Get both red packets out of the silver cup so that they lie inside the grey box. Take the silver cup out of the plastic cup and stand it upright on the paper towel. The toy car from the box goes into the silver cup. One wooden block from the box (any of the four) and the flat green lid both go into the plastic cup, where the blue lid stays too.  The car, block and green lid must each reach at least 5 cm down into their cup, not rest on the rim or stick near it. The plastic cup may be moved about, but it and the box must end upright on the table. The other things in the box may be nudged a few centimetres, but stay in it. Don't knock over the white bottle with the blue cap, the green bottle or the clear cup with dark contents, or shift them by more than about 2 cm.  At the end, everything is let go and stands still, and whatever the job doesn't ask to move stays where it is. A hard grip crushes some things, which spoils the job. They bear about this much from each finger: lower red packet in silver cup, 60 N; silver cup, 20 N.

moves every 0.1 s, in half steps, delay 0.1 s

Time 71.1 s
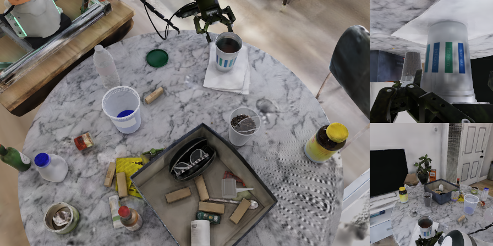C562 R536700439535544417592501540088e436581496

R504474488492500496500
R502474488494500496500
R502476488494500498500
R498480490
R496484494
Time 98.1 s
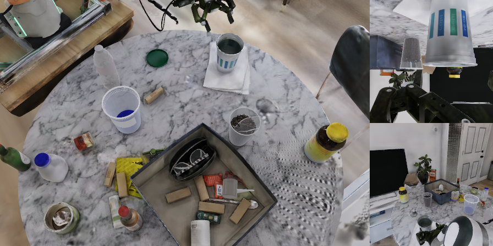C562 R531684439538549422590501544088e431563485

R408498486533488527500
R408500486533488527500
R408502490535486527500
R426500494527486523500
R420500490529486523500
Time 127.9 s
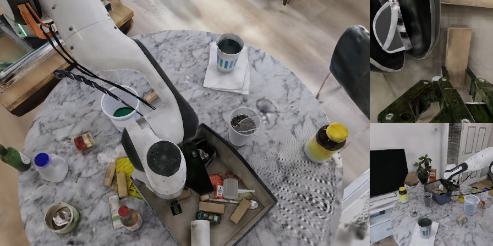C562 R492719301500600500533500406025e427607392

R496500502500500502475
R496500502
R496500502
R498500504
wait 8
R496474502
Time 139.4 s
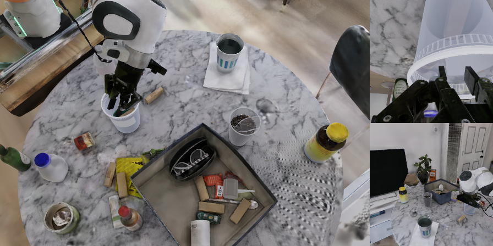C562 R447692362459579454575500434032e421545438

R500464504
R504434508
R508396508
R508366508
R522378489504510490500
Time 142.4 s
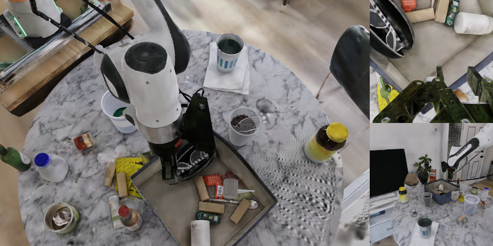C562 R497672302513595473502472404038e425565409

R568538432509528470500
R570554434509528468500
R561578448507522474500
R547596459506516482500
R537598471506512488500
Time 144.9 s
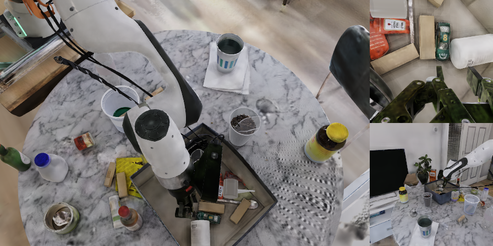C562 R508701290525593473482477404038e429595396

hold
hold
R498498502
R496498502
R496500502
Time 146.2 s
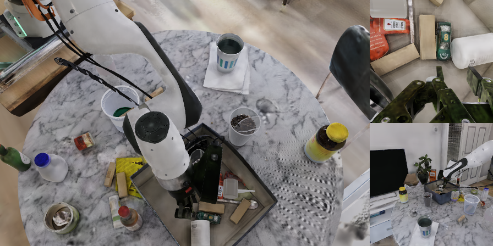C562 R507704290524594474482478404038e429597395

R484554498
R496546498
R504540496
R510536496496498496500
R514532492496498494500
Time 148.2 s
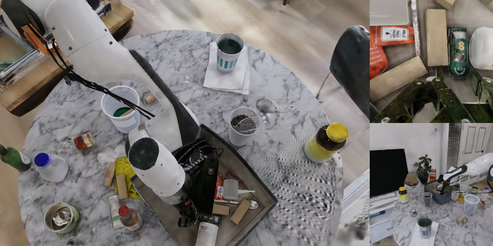C562 R513717289538591481480488403038e425616390

R512504494498496492500
R510504496498496496500
R508504498
R506504498
R504504500
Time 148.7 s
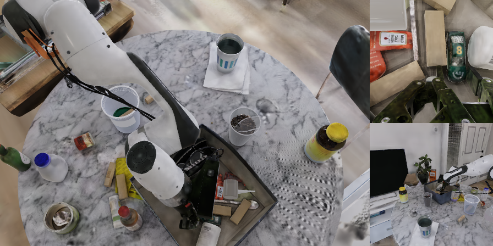C562 R515717288540590481480488403038e424619390

R502504500
hold
hold
hold
hold
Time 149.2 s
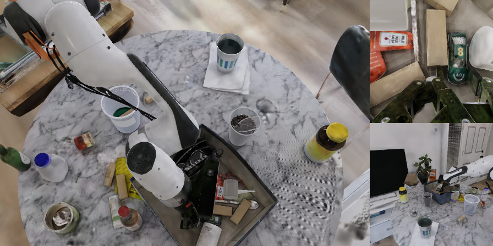C562 R515717288541589481481488403038e424620390

hold
R500500500500500500461
R500500500500500500461
R500500500500500500465
R500500500500500500473
R500500500500500500473
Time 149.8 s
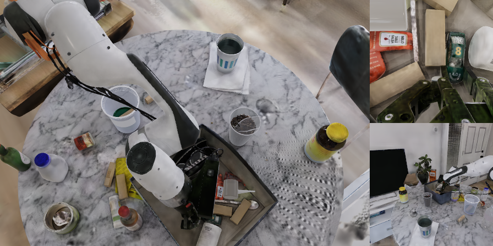C562 R515717288541589481481488403027e424619390

R500500500500500500473
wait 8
R496476500
R492452502
R490406502
R488368506
R488342512
R484334518
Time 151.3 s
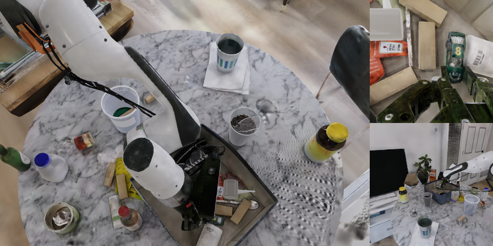C562 R516703285543588479481486403027e424609390

R481352544506498506490
R480376565506496510490
R480416593506492516490
R483448612505486522490
R481472615503484524490
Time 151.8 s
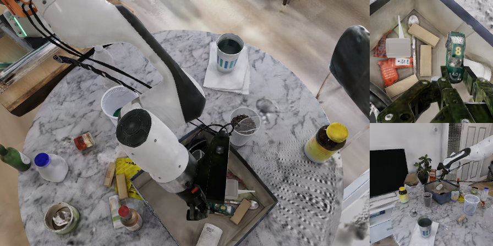C562 R520681292543588481485487402027e424588393

R477484615501482526490
R475486613499482526490
R473486611497482524490
R470486583497488520490
R470484583497488520490
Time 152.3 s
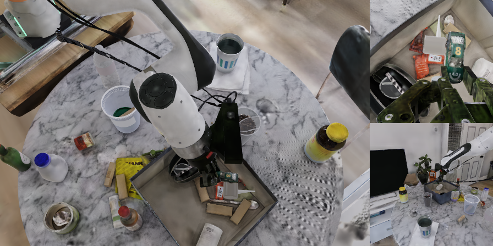C562 R523679311535592486499486401027e427577401

R472482583497486520490
R476482595495484520490
R474482577496490518490
R476482581496490518490
R474482583497490520490
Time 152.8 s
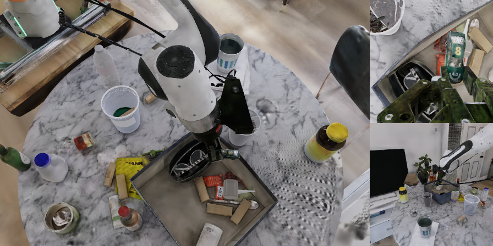C562 R525678324530595488510484402027e428570408

R476482593497488522490
R474482575496492518490
R476480579496492518490
R474480581496490518490
R474480591497488520490
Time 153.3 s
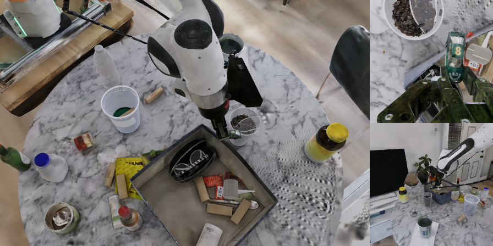C562 R528677339524597489521484404027e430565415

R474482571496492518490e497458552
R474480575496492518490e497458554
R476480579494492518490
R478480589495488520490
R476480569496492516490
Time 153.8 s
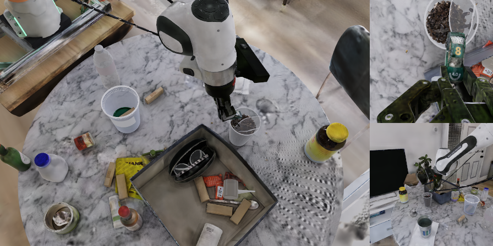C562 R530676354517598490533484407027e431562422

R476480571496492516490
R474480571494492518490
R476480581495490520490
R476480565494494516490
R480478569494492516490
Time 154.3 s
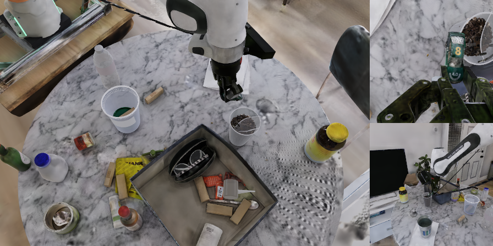C562 R532675369510599490543487410027e432559429

R478478569492490516490
R480478579492488518490
R478480561492494514490
R480480565492492516490
R478480567492492516490
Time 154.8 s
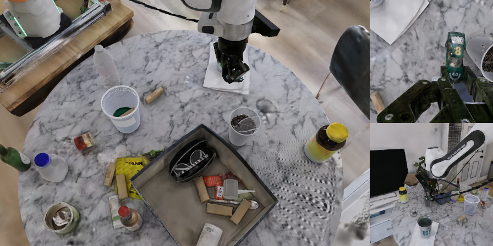C562 R535674383504599489552489415027e433558434

R482478574492488518490
R481478556492492514490
R485478558492492514490
R490478562492492516490
R494476572492488516490
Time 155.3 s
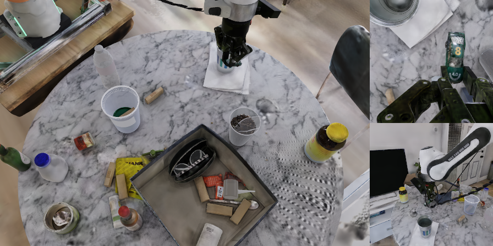C562 R535673397497599488561492421027e434557440

R493478554492492512490
R497480556492492512490
R495482558490490514490
R500482564490490516490
R499484552490492514490
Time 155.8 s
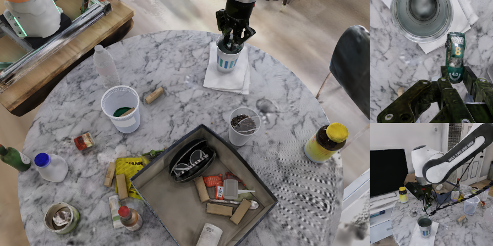C562 R536671412491599487569497427027e435557444

R503488544490494512490
R503492530490496510490
R503494524490496510490
R502496518490496508490
R502494514490498508490
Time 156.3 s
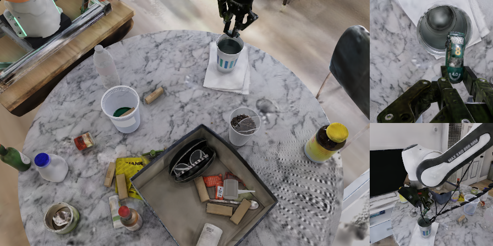C562 R538670422486598485573500432027e436559448

R500494508490498506490
R500494504490500506490
R498494504490500506490
R498494504490500506490
R498494504492500504490
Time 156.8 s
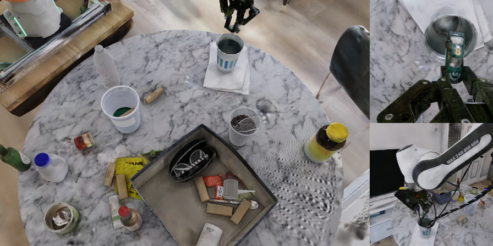C562 R538669426484598484575502434027e437560450

R498494498492502504490
R498494492492502502490
R496496486492502502490
R496496486492504502490
R494496486492504502490
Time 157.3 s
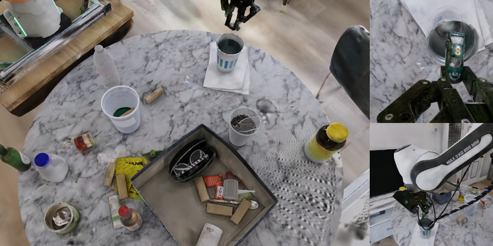C562 R539669428484597484576502435027e438560450

R496496486492504502490
R496496488492504502490
R498496492494502502490
R498498494
hold
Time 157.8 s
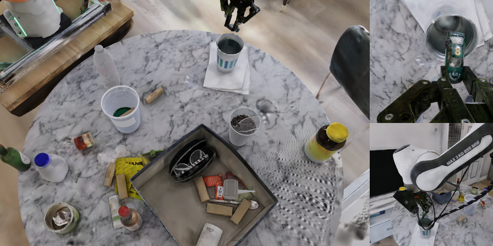C562 R538669426483597481575501434027e438561450

hold
hold
hold
hold
hold
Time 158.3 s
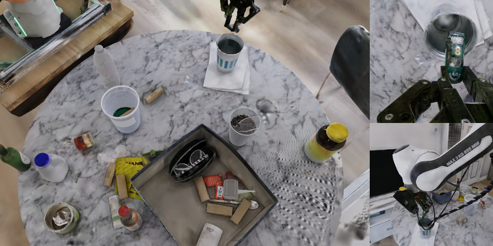C562 R538669426482597481575500434027e439562451

R506528496
R510556492
R512580492
R514592494
R514594496
R514584498
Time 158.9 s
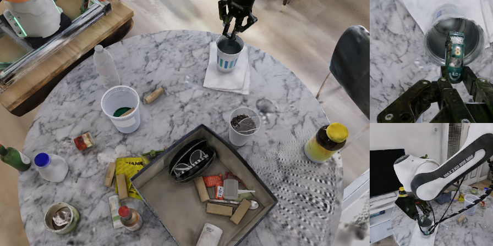C562 R538681425480596480575502434027e442566451

R514562498502500494490
R514550498502500494490
R514540498502502494490
R514536498502502494490
R514530498504502494490
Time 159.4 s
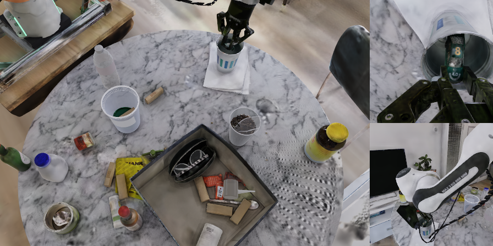C562 R538691425480596479575501434027e445571451

R512528500504500494490
R512526500504500494490
R512524500504500494490
R512524500504500494490
R512524500504500494490
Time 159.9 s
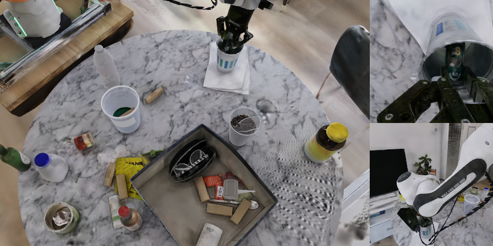C562 R538695425480596479575501434027e446574451

R510520500504502494490
R510516500504502494490
R510510500504502494490
R510506502504500494490
R510504502504500494490
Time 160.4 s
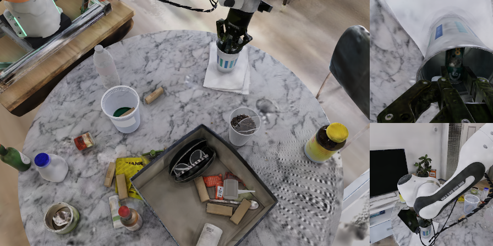C562 R539697425481596479575501434027e446575451

R510504502504500496490
R506504502
R504504502
R502504504
R500502506
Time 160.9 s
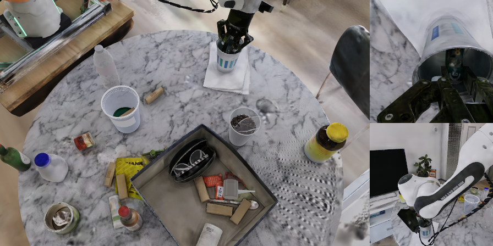C562 R540697424482596480575500434027e447575450

R500502504
R500500504
hold
hold
hold
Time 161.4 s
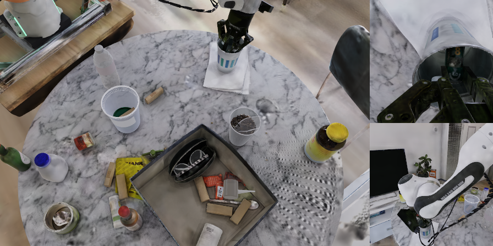C562 R540697425483597480575500434026e447575450

R500500500500500500514
R500500500500500500509
R500500500500500500509
hold
hold
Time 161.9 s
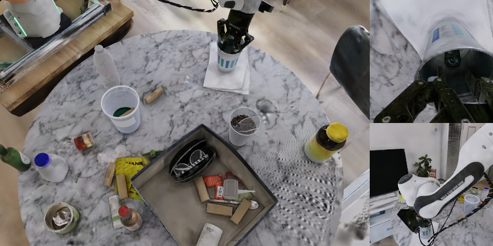C562 R540697425483597481575500434035e447575450

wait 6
R500496498
R500492500
R500462500
R502432502
R494390504
R484354504
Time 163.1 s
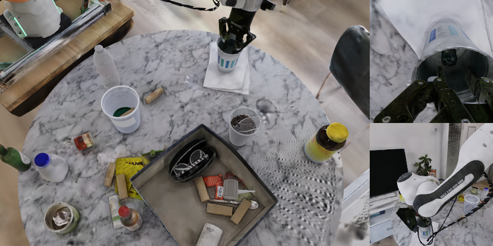C562 R542693425484597481575499434035e445572450

R456340507
R432340510
R404356512
R384370513
R398410509
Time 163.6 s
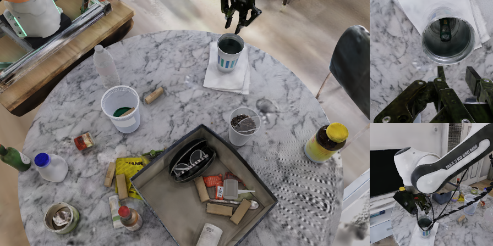C562 R537667426485597482575499434035e437560450

R420446504
R442474499496498504540
R456492497496498504540
R468496495494498504540
R474494495494498502540
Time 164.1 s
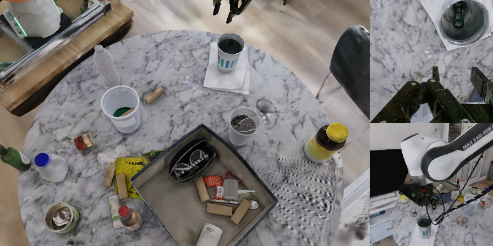C562 R530661428483597483575501434057e429551451

R482490494496498502531
R488488498496500500521
R494490498498502498512
R498496498
hold
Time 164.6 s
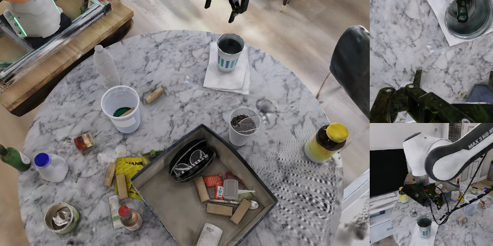C562 R527659427483597481576501435088e428549451

R504504500
R506504500
R506504500
R506504500
R504504500
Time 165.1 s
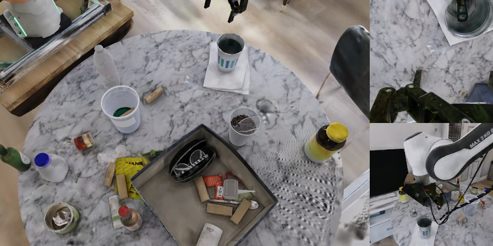C562 R527659427483597481575500434088e427549451

R504504500
R504504500
R504504500
R504504500
R504504500
R504502500
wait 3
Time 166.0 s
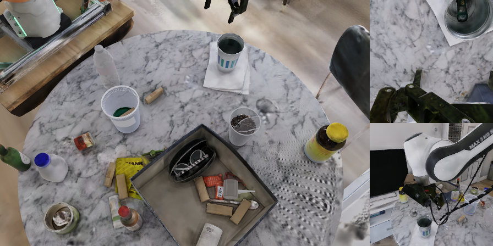C562 R527660427483597481575500434088e428549451

hold
hold
hold
hold
hold
hold
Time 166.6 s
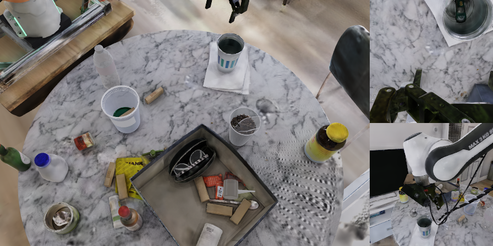C562 R528660427483597481575500434088e428549451

hold
hold
hold
hold
hold
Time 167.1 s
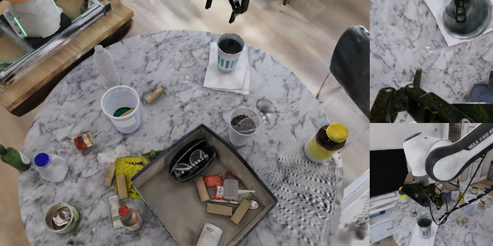C562 R528660427483597481575500434088e428549451

hold
hold
hold
hold
hold
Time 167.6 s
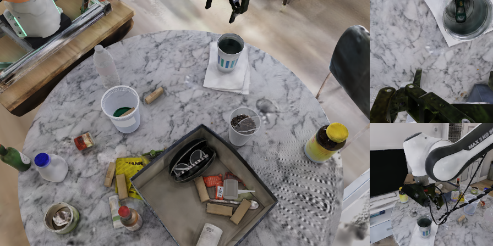C562 R528660427483597481575500434088e428549451

done
